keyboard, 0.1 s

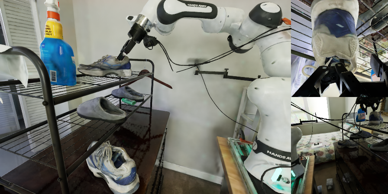R -127 -8 657, -54 82 -19, 34 1 -94, 49. Camera 404, 1 28 96, 100 -4 0

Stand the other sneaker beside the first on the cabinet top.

> a2 f3 s1 x1
